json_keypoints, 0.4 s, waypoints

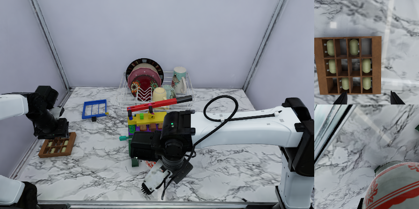R 104 -45 139, 29 -7 -96, 74 65 18, 7. L 273 403 89, 26 3 -97, 12 -99 0, 54. Camera -186 11 652, 77 -1 -64, 0 -100 2
{"right": {"points": [69.6, -37.4, 253.4, 94.3, -54.2, 136.4, 113.9, -36.7, 141.1]}, "left": {"points": [242.3, 399.0, 205.0, 277.5, 366.1, 88.9, 268.6, 439.8, 89.1]}}

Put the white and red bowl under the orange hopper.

{"right": {"points": [72.9, -19.5, 205.3, 101.6, -36.7, 89.6, 117.3, -24.9, 93.4]}, "left": {"points": [242.2, 398.8, 204.9, 277.5, 365.8, 88.9, 268.5, 440.0, 89.1]}}
